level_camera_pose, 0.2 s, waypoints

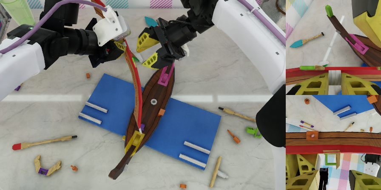R -9 493 365, -78 61 -17, 36 21 -91, 34. L -71 512 415, 68 61 40, 35 22 -91, 13. Camera 714, -2 89 46, 100 2 0
R498623341422561483536521409034 L482628354568561540535522409013

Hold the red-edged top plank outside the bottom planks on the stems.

R499622342421560484535522409035 L482628354568561540535522409000
